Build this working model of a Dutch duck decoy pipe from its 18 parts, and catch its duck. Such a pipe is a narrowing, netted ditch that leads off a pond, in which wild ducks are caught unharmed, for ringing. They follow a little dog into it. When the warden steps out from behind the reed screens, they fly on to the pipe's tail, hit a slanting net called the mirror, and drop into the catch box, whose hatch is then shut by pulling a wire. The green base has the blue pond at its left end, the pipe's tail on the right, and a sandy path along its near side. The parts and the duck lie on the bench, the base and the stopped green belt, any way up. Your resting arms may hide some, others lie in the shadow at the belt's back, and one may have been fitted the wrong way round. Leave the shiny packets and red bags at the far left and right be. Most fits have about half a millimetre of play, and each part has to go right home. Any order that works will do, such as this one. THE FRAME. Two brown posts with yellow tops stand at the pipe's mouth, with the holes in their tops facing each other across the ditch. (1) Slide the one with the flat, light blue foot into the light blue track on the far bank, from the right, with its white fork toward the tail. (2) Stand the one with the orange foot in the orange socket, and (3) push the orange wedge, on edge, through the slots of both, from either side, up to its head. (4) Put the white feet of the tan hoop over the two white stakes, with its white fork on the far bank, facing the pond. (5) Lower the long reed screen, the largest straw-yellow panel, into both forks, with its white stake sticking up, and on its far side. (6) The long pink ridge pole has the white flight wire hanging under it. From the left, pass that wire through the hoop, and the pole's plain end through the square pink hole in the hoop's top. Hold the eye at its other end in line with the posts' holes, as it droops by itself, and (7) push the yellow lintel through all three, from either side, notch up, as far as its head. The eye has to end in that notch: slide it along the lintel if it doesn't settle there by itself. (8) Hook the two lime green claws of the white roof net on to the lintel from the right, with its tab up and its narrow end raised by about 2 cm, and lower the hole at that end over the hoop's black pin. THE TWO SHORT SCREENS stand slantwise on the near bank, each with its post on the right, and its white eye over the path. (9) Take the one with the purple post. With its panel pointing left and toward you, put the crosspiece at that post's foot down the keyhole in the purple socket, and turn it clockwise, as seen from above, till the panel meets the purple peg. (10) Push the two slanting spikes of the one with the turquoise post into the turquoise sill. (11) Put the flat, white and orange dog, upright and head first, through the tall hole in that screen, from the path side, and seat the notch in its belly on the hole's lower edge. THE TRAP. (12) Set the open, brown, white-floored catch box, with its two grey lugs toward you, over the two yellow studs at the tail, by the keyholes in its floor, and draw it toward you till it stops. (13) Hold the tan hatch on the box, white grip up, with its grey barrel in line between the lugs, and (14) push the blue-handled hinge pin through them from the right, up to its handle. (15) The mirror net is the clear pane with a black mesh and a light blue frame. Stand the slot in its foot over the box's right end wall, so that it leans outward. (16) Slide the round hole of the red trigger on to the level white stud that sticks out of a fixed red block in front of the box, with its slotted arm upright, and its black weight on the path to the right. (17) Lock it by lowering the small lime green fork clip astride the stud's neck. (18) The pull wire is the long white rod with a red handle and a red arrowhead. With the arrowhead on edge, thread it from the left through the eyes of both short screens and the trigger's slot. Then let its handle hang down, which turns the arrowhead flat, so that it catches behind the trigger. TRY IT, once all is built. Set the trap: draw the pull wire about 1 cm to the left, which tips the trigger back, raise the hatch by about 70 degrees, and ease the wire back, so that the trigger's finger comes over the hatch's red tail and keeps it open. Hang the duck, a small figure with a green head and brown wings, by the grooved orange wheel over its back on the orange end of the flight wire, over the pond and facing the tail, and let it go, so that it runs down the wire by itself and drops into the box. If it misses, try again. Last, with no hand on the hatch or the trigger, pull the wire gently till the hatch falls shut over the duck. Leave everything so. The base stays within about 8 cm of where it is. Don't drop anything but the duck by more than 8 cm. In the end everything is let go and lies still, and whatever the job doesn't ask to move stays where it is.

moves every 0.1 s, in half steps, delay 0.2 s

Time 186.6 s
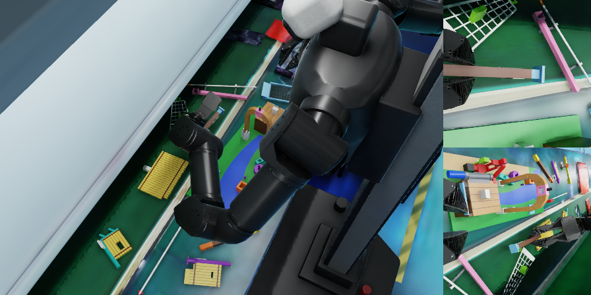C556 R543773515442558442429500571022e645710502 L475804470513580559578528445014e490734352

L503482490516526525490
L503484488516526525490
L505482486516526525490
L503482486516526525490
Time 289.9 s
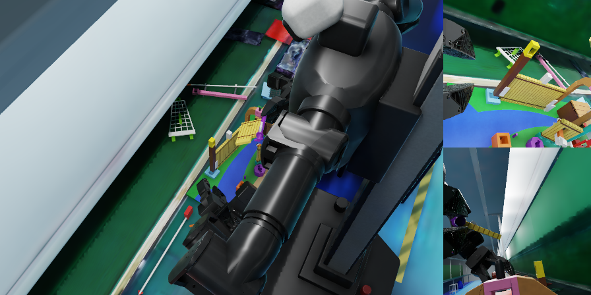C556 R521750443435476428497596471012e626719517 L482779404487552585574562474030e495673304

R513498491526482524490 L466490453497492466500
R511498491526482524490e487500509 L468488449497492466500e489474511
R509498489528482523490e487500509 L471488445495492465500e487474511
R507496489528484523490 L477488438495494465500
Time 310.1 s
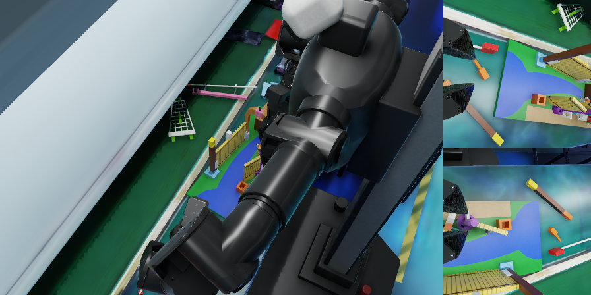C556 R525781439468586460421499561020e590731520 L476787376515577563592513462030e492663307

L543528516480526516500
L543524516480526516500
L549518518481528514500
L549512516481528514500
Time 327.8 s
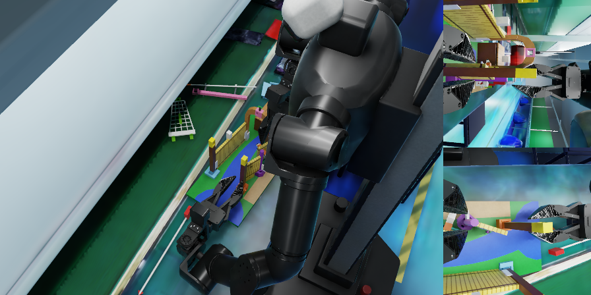C556 R525781439468586460421499561020e590731520 L504790415556500583583501444021e519738330

L493500489
L493500491
L494500495
L496500498
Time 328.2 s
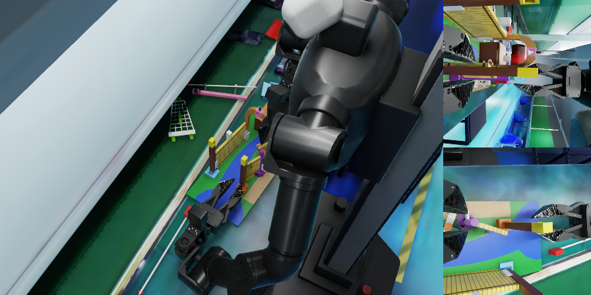C556 R525781439468586460421499561020e590731520 L504790413557500582582501443021e517738329

L496500498
L496500498
hold
hold
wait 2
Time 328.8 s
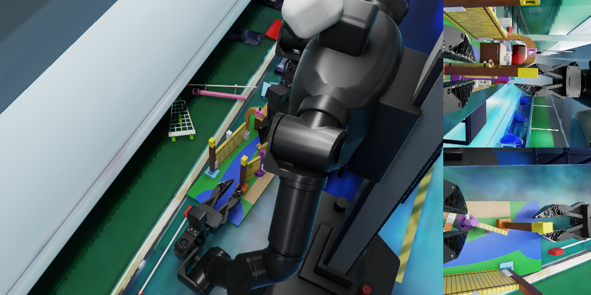C556 R525781439468586460421499561020e590731520 L503791413556500583583501444021e518737328

hold
L494500497491488493508
L486500495481478484508
L491502489476476482507
L489502491477476484500
L489502491477476486500
L487504493477474488500
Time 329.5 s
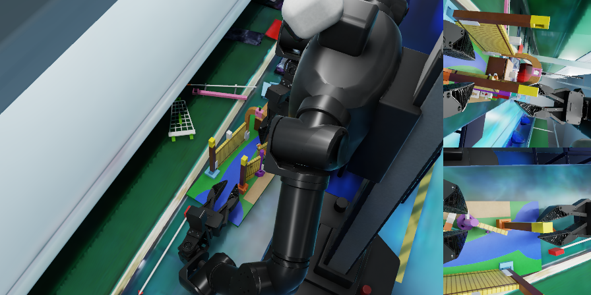C556 R525781439468586460421499561020e590731520 L499791413542507590590486459028e519731319

L487504493477474490500
L487504493477474490500
L487504493477474490500
L486504495477472492500
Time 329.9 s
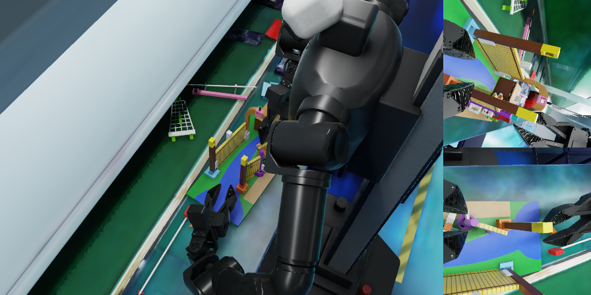C556 R525781439468586460421499561020e590731520 L494793411524520595595474482029e520719309

L488506495476472494500
L490504495478472494500e500452476
L492504495478472496500e502458480
L490504495480470498500
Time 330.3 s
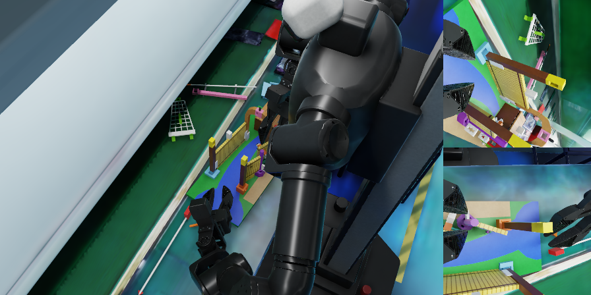C556 R525781439468586460421499561020e590731520 L489794410504535593595468508029e518708302

L492504495480470498500
L495506493480470498500
L497502494482470500500
L499502494484468501500
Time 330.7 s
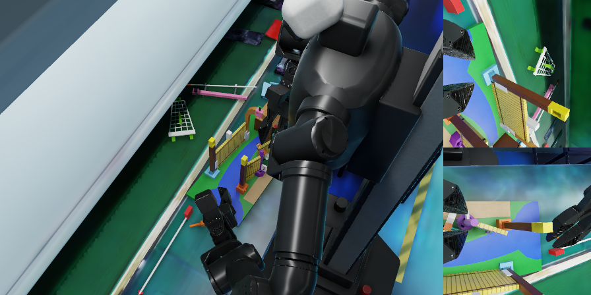C556 R525781439468586460421499561020e590731520 L484796408483549585589471534029e518701299

L501504492484468503500
L503502492486466503500
L507502493488466503500
L509504493488466505500
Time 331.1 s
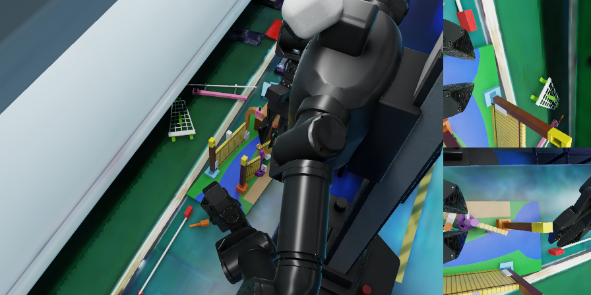C556 R525781439468586460421499561020e590731520 L482797406463559571579480558029e521700298

L509504493488464505500
L510502495492464505500
L515502493493464505500
L517504491493464505500e591548534
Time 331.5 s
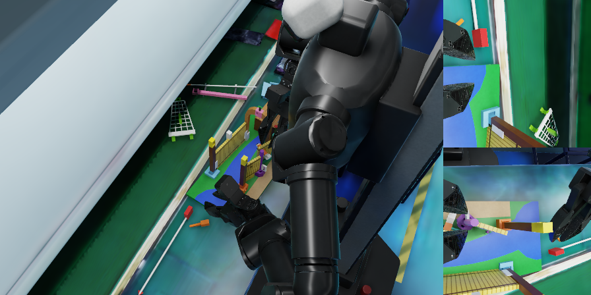C556 R525781439468586460421499561020e590731520 L482799403443563553562490578029e533707300

L519506492495464506500e595546542
L517506489495462508500
L519510488495462508500
L521512492499462506500
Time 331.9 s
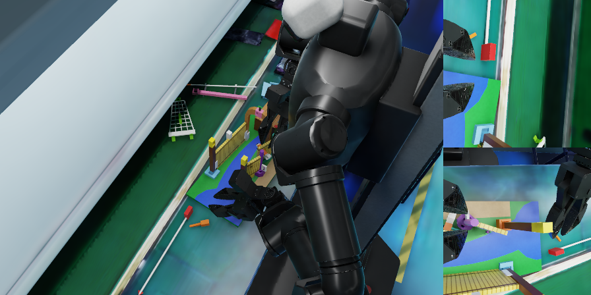C556 R525781439468586460421499561020e590731520 L483799400428561533540498592029e550715306

L523514490499462506500
L523516490499462506500
L523518492501464506500
L519516494504470504500
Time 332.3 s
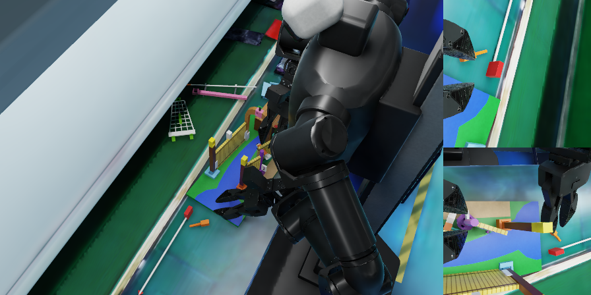C556 R525781439468586460421499561020e590731520 L486801396418557510514502599029e564723318

L516514495504476502500
L512510497502480502500
L510510499502484502500
L510510499502484504500e494520522
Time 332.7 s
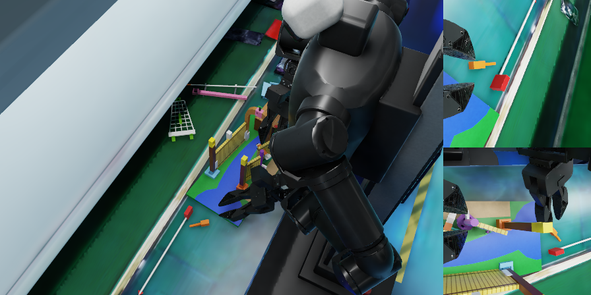C556 R525781439468586460421499561020e590731520 L489803394416554494493500600029e572727328

L510510497502484504500e484522517
L508510505504488502500
L506506505502494500500
L506502503
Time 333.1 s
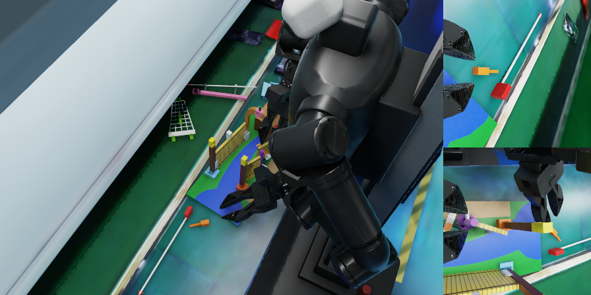C556 R525781439468586460421499561020e590731520 L490805393415551485482498598029e572731333

hold
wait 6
L474516496
L455528490500500498500
L445528487498500498500
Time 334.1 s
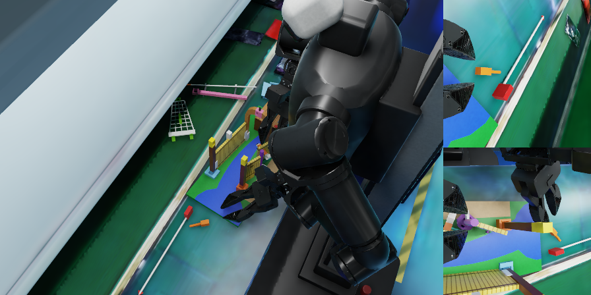C556 R525781439468586460421499561020e590731520 L491806393416552484480498598029e572732334

L457524488e455520490
L467520491e455518488
L472516498
L480514498500502500500
